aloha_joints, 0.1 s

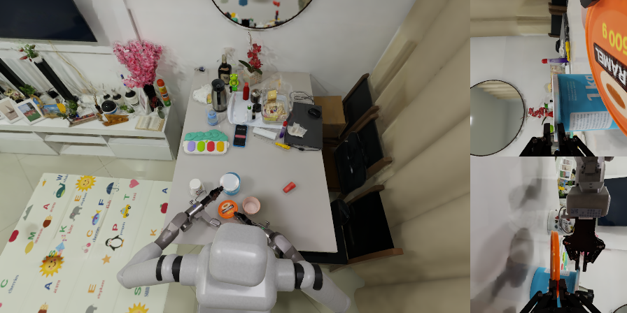R joints -19 40 -32 -125 -74 -9 11, 303 18 81, 57 78 -27, 16 21 96, 4. L joints 7 47 29 -105 58 -11 17, 430 100 110, 72 -70 1, 1 0 -100, 9. Camera -85 9 1313, 51 2 -86, 5 -100 1
[0.123, 0.819, 0.509, -1.833, 1.011, -0.191, 0.291, 0.12, -0.340, 0.706, -0.563, -2.185, -1.288, -0.163, 0.190, 0.05]

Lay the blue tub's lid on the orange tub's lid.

[0.115, 0.810, 0.514, -1.827, 1.014, -0.192, 0.288, 0.03, -0.191, 0.652, -0.637, -2.052, -1.270, -0.284, 0.209, 0.00]
